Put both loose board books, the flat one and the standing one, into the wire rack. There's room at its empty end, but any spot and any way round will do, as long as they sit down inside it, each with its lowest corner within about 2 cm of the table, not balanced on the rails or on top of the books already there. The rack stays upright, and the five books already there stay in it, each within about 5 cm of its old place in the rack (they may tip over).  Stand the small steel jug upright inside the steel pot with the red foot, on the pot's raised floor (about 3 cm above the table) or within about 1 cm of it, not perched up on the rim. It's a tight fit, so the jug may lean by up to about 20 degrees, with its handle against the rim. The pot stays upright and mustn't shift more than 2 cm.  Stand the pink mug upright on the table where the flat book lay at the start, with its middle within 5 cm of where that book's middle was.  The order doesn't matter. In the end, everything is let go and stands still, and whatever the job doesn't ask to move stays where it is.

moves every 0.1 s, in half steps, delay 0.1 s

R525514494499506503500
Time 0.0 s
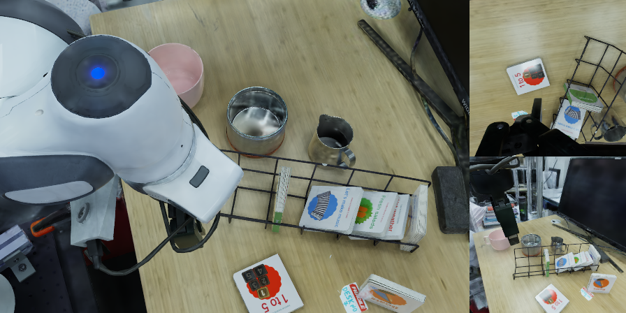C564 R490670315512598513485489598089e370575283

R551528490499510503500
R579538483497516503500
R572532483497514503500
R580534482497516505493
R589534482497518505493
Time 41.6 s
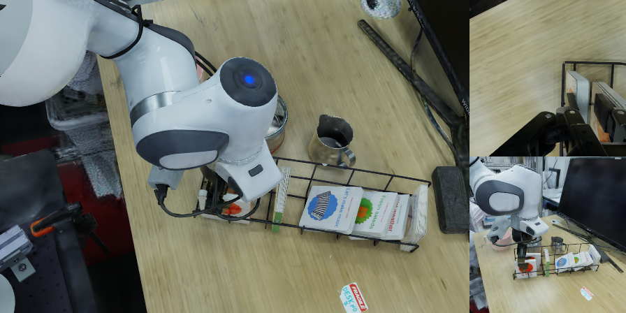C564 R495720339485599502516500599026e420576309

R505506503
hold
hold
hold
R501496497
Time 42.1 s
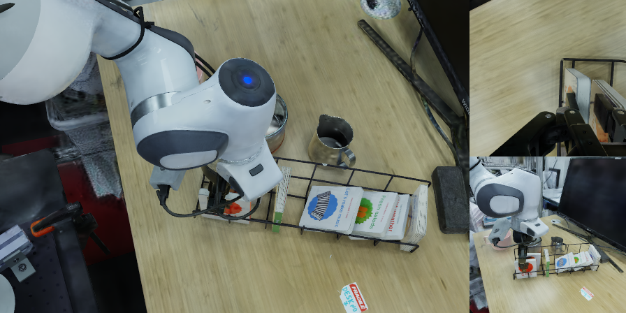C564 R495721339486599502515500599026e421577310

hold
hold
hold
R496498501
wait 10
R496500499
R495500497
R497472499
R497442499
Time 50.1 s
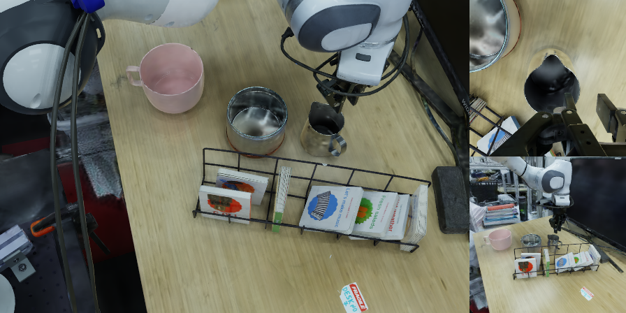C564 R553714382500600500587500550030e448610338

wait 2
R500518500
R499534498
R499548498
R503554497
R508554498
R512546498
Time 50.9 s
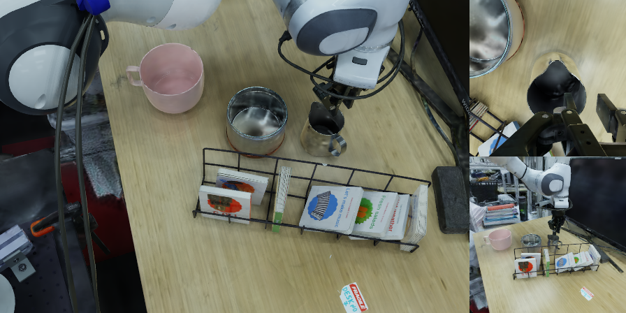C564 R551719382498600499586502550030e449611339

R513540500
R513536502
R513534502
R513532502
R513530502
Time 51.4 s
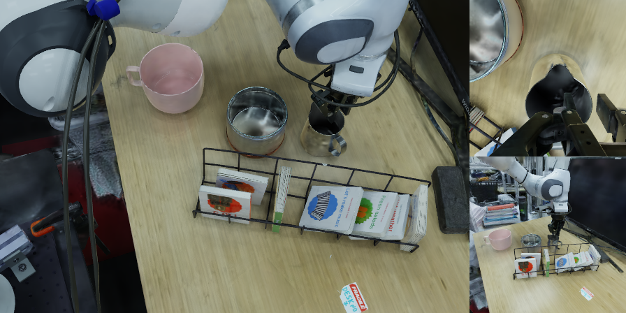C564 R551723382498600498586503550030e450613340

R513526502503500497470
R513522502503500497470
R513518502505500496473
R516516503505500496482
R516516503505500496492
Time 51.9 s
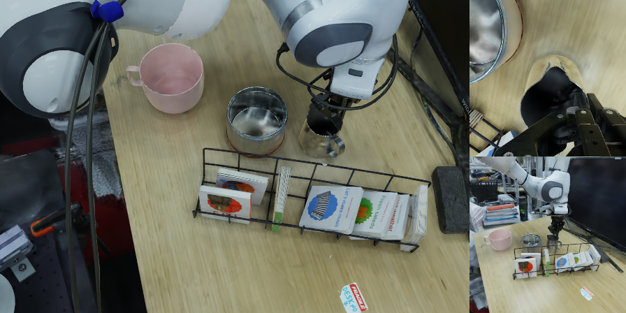C564 R551725382498600498586503550007e450614340

R513514502503500497493
R509514503503500497493
R507514502501500497493
R504514501
R503514501
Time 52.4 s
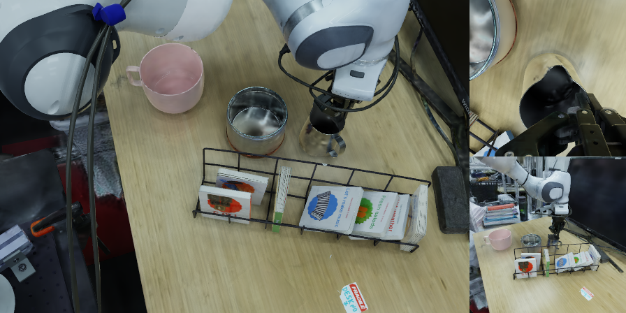C564 R553725382499600499587501550007e451614339

R503514501
R503514501
R503514501
R503514501
R503514501
R503514501
R503514501
R503514501
R503514501
R503514501
R503514501
R503514501
R503514501
R503514501
R503514501
R503480501
R503446501
R503406501
R500370500
R478340497494500500493
R460328492487500500493
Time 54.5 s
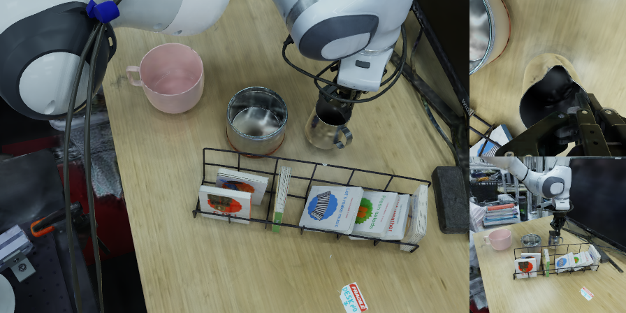C564 R555717384502600501586498550007e450612339

R456368489487502500493
R432400492485502500493
R413430492485502500493
R398442491483502499493
R384454491483504499493
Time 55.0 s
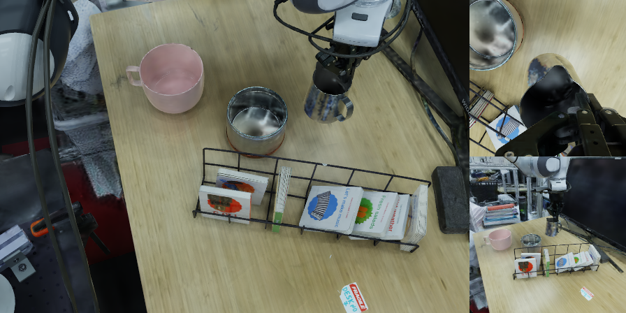C564 R548698387505600496586498551007e442601337

R379464491485504499493
R382474487487504498493
R408478481491502497493
R422484479492502496493
R434486477494502496493
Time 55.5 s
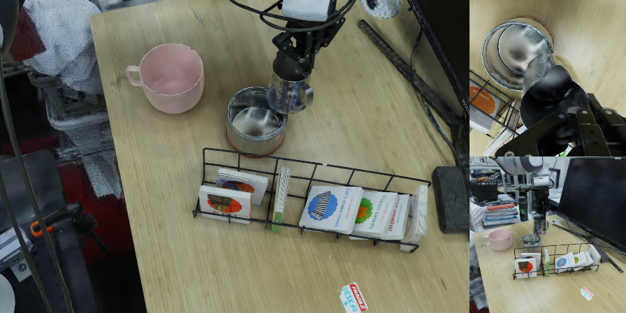C564 R532697391506599489586501551007e432594337

R442488477494504496493
R447486479494504496493
R452484482494502496493
R458482482495502497493
R462482481
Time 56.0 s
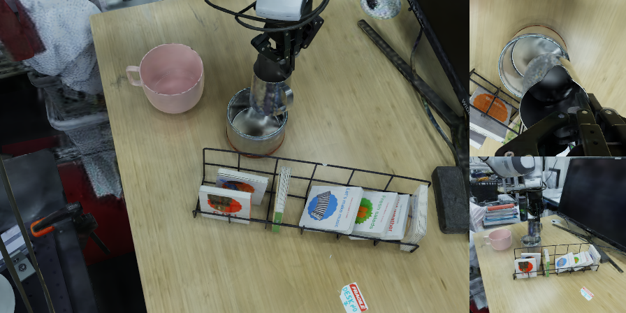C564 R525699391507599487586500551007e428591336

R466482479
R469480481495502497493
R469480481494502496493
R473478481497502497493
R479478481
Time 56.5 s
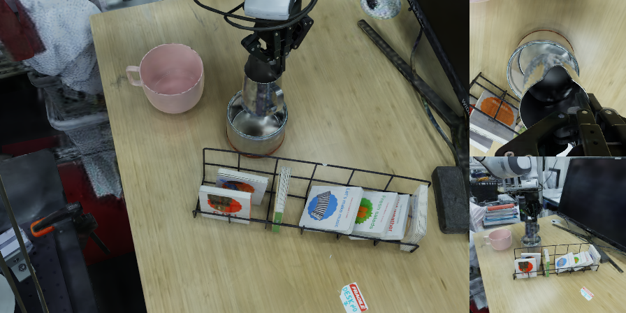C564 R522700391507599486586501551007e427590336

R485476480
R487476479
R487476479
R487476479
R486478483
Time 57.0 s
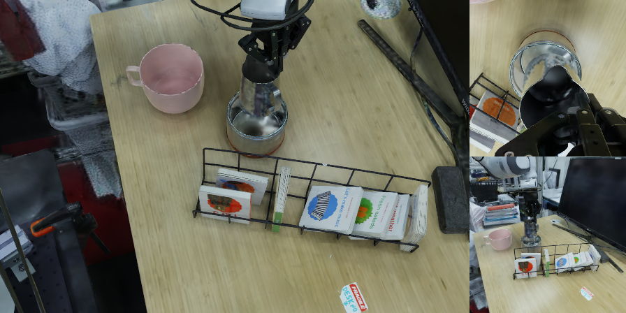C564 R521699390508599486586500551007e426589335

R488484489
R491492492
R497498497
hold
R503504501
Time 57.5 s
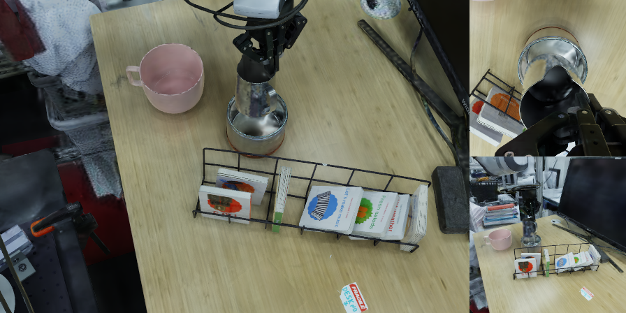C564 R519696389508599486586500550007e424587333

R504504501
R504502501
R505502503
R505502503
R505502503
R505502503
R505502503
R505502503
R505500503
R503498503
hold
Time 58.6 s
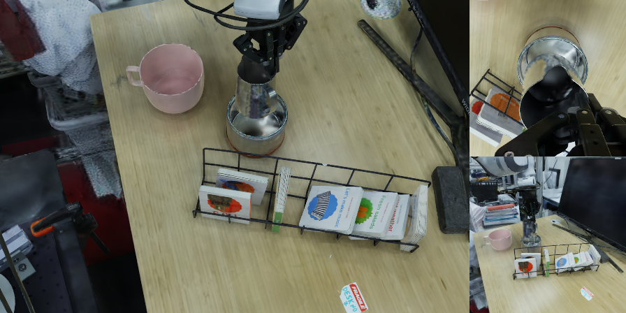C564 R519697389508599485586500550007e424587333

hold
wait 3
R495510497
R493520498
R493532498
R492540501
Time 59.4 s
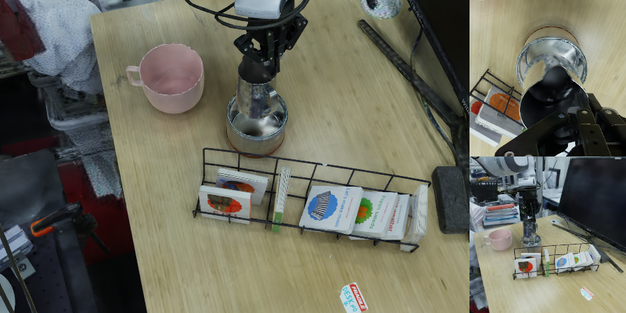C564 R519698389508598484586501550007e425588334

R492550502
R495554504
R496558508
R494558508
R493546511506500500493
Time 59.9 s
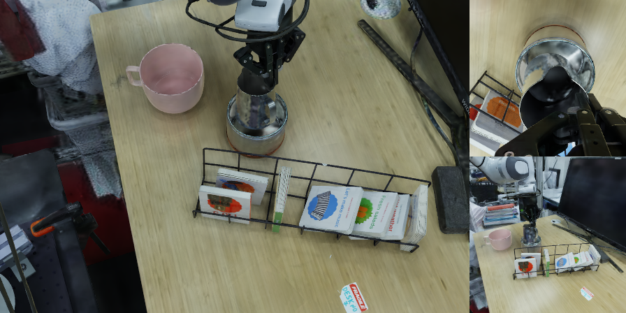C564 R519706388508598481586502550007e426590337

R493540511506502500493
R495534510508502499493
R495530512508500499493
R495530510508500499494
R495524510509500501494
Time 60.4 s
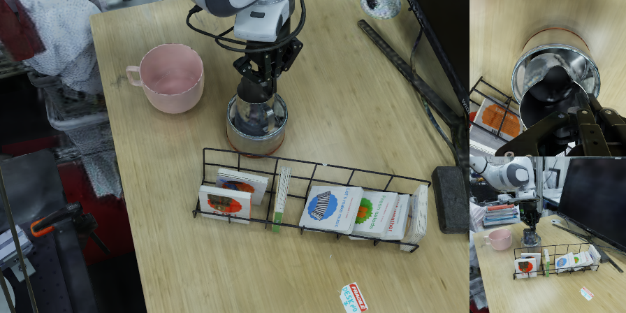C564 R519712388508598480586503550007e427593339

R495522510511500501494
R495522510511500501493
R495524510510500499493
R495522510508500499494
R494520508508500499493
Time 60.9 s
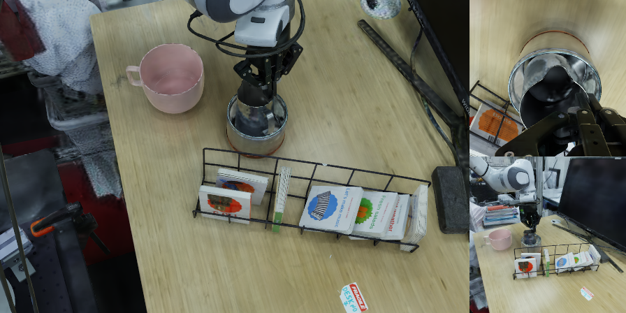C564 R519715388508598481587503550007e428594340

R494516506508500499494
R494512506508500499525
R494510506509500501525
R494510506509500501524
R493508504506500500515
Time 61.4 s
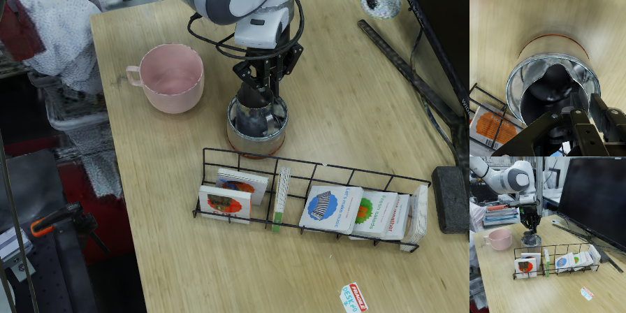C564 R519716388508598482587502550021e428594340

R492506502504498501506
R492502501
R494498500
R496494499
R497492499
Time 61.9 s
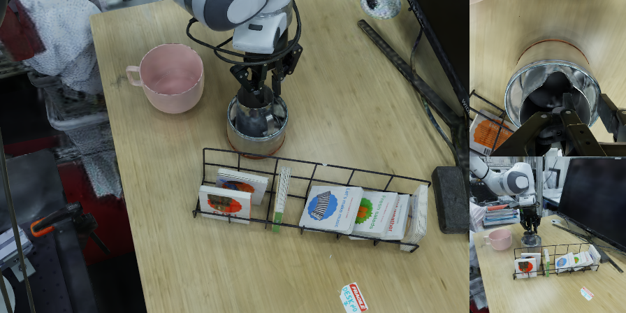C564 R519717389508598484587501550032e429594340

R497494499
hold
hold
hold
hold
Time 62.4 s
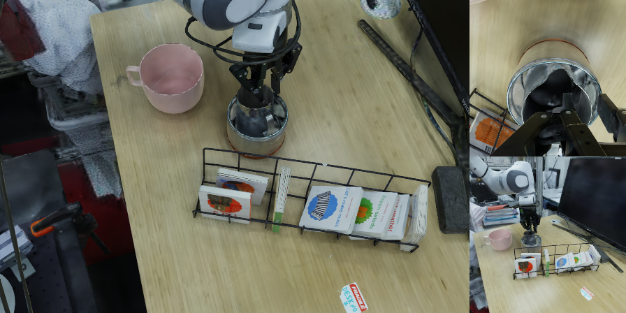C564 R518716389508598484586501550032e428593339

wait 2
R502474499
R502446499
R482426514503492501500
R457418524504482505500
R434442536502474508504
R417472542502472508500
R416498538500472506500
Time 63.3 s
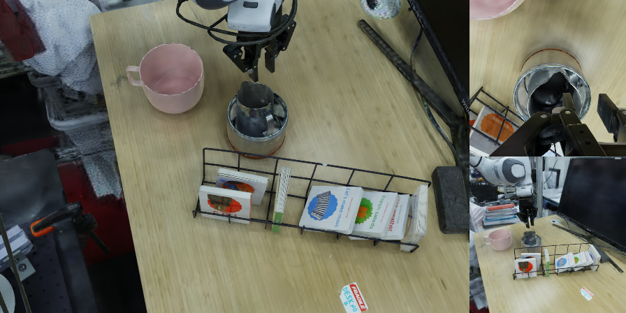C564 R514706395507599490582500558034e425589335

R416516538500472506500
R421522540502472506500
R429524540503472503500
R430524544506472504505
R428522544508472504505
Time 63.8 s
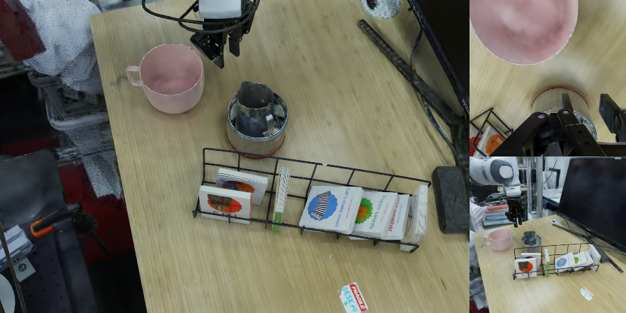C564 R496709405504600493568502573037e421586334

R432520543508474504500
R451512531505482503500
R459508524505484503500
R467506521504486501500
R469506521504488501500
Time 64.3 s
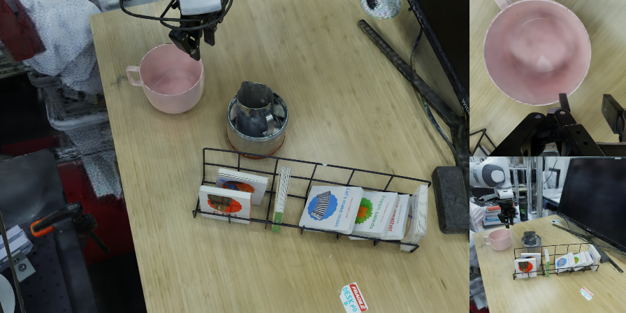C564 R486712411501600497557501582041e419586335

R470506518503490501500
R474504517503492501500
R479504513502492499500
R483504512502494499500
R482504510502494499500
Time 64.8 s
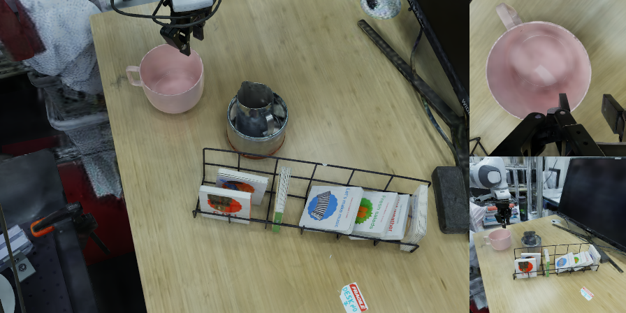C564 R481713415500600499552501585041e419586335

R482504510
R484504509502496499500
R490502507
R495502504
hold
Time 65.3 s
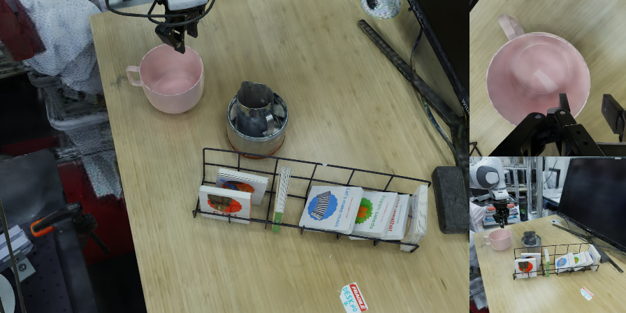C564 R479713416500600499550501587041e418586335

hold
hold
R500520506
R500536513
R503544516
R507550515
